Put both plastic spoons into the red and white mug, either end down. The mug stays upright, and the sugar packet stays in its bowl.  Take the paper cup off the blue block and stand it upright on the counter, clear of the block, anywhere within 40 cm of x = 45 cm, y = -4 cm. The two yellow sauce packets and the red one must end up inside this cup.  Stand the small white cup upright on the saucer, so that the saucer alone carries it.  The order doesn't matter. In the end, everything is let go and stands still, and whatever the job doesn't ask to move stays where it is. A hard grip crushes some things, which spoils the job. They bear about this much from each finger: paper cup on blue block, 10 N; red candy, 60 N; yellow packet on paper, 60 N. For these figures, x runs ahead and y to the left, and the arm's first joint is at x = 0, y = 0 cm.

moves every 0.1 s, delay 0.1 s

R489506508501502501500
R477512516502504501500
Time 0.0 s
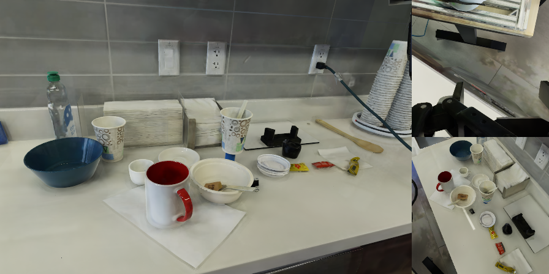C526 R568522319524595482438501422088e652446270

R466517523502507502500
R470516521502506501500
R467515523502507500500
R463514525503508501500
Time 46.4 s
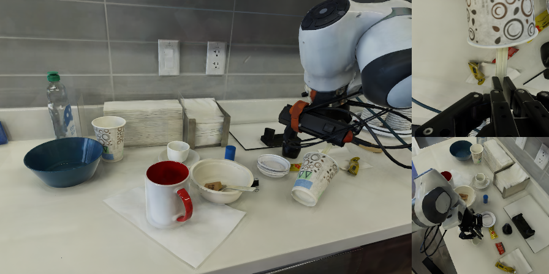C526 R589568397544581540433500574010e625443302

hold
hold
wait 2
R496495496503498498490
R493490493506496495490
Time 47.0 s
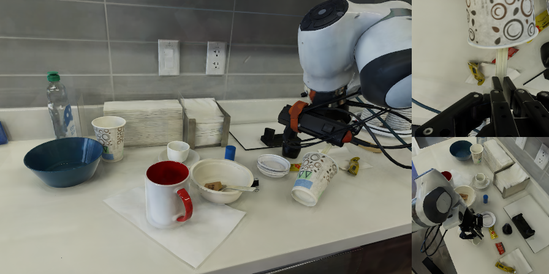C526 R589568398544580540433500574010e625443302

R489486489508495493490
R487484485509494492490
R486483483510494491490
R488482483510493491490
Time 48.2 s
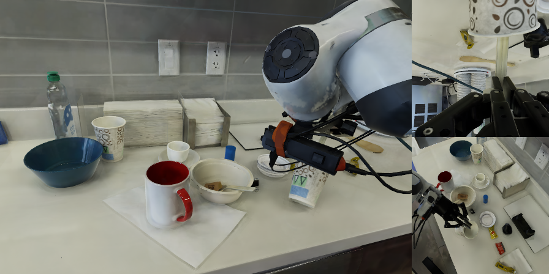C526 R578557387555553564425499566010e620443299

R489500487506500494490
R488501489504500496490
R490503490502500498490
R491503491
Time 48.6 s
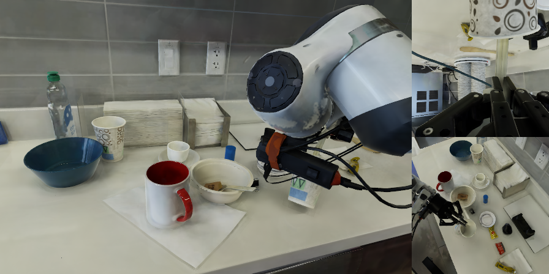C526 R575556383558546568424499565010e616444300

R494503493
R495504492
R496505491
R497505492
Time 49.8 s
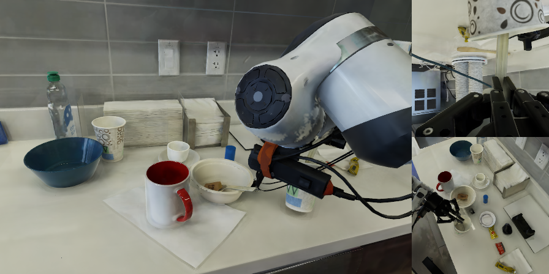C526 R571558380557544569424498564010e613445301

R501503494
R501503497
R501502499
R502501501
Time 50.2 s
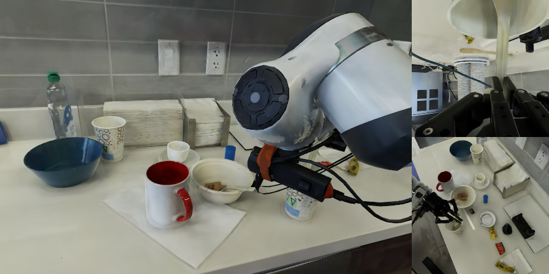C526 R571558379558545568424499565010e613445301

R501500502
hold
hold
hold
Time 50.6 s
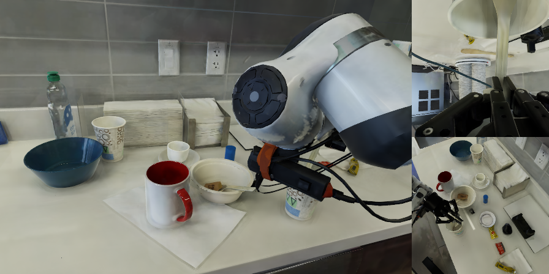C526 R572558379558545567425499566010e613445301

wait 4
R502486501
R504472501
R506459502
R508449502
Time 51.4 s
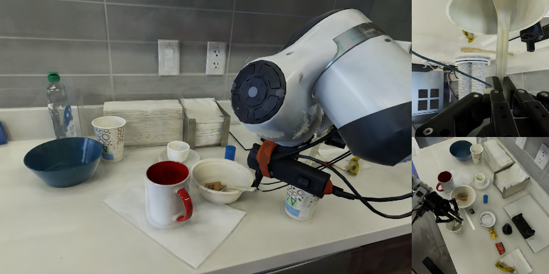C526 R571556379559545567425500566010e614445300

R509444501
R511444500
R500451500500495501490
R490459500499490501490
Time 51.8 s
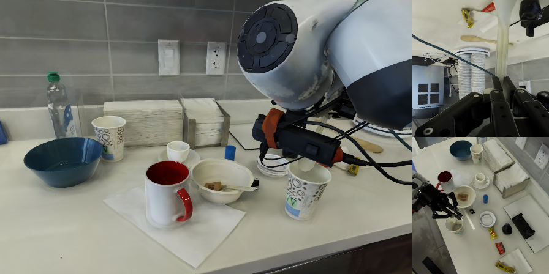C526 R572540381558545568424500565010e622442294

R475472499500484500490
R462482499500479501490
R461489499501479501490
R458492500501478500490
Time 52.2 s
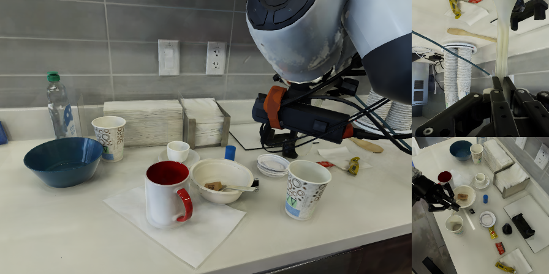C526 R565534380550546574417500556010e626442290

R456493500501477500490
R459493500501478500490
R457494499501479501490
R454494498501479501490
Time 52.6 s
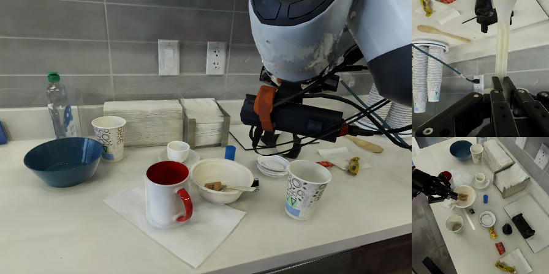C526 R553533381535546582408501539010e626442289

R451495498501479500490
R448496497501480500490
R445498497501480500490
R443501497501481500490
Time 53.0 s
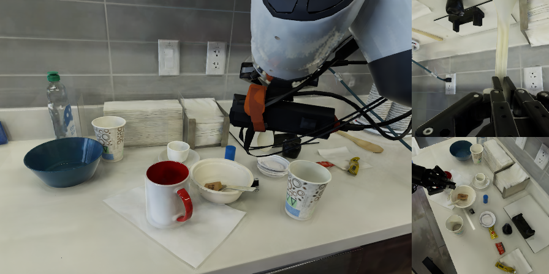C526 R540531380520545587402500522010e625442289

R454503498500485500490
R453504498500485500490
R450504498500484500490
R445503497500482500490
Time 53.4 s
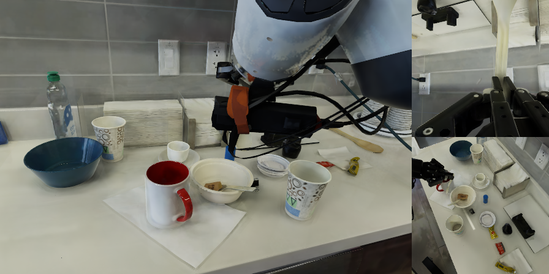C526 R527531379508545589400500509010e622442292

R454503497500485500490
R453504496500485499490
R450504495500484499490
R444504493500482500490
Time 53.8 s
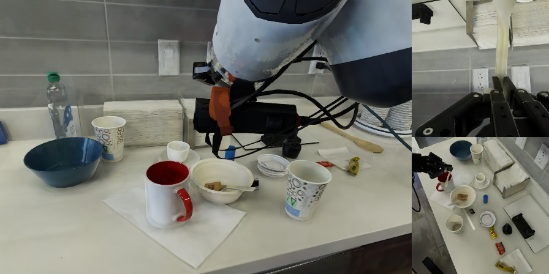C526 R513531379495545589400500494010e618443295

R453504494500485500490
R453505494500484500490
R450506493501482500490
R446507492501481500490
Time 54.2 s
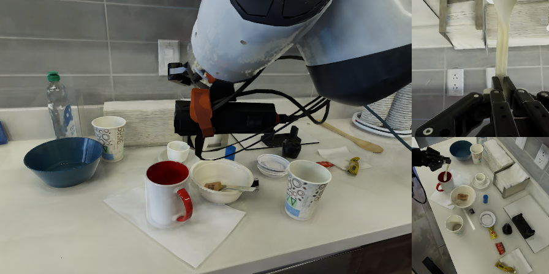C526 R501532377482544588402500480010e613445298

R454520491500484499490
R462533491500487499490
R473532492499491500490
R481539490499494501490
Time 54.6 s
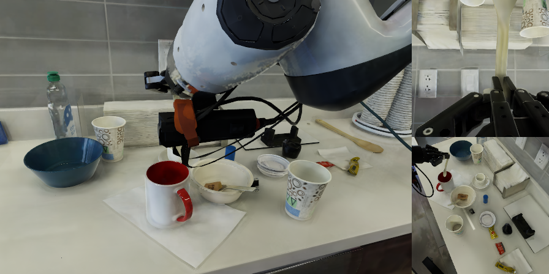C526 R491536376474544586405502470010e608446302

R488542489499495502490
R492541489499496502490
R495543490498497501490
R497541491
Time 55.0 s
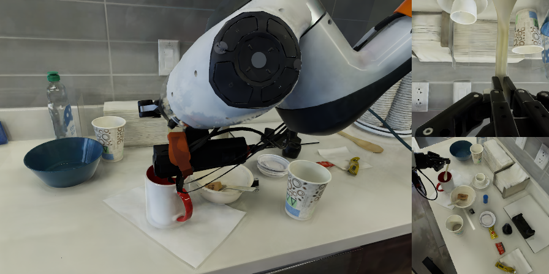C526 R489549374471546584406501467010e602450306

R498534492498498501490
R498529492
R498524493499499501490
R498521493
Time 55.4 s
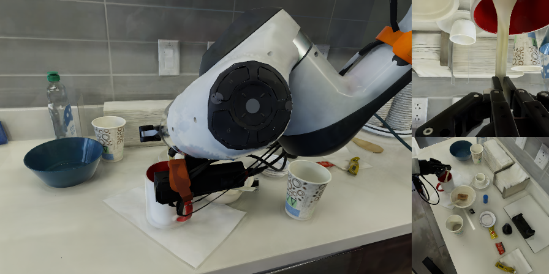C526 R489559373472549582406501467010e598452309

R497518494
R497515495500498502490
R496512496
R496510496
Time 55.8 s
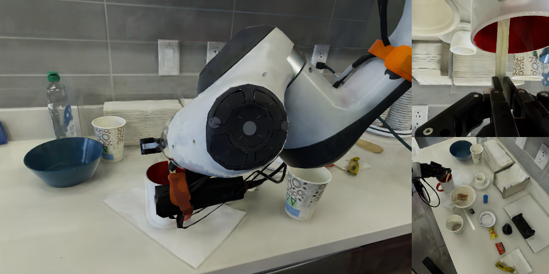C526 R490564372472550582406501467010e596454310

R497510497500498501490
R497511497
R497510497
R497507497500498501526
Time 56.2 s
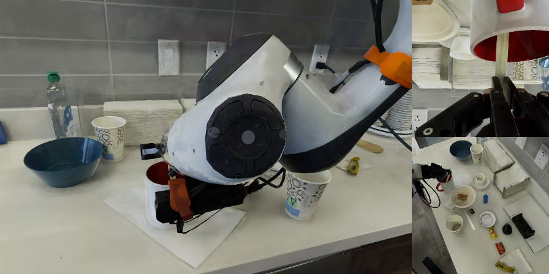C526 R490567372472551581406502467010e595454311

R497504498500498502526
R497502498500498502526
R497502498500498502517
R497502497500498502508
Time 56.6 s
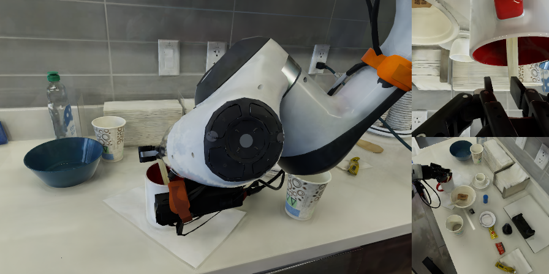C526 R489567372472551581406501467032e595455311

R498503497
R499503497
R500502497
R500501498
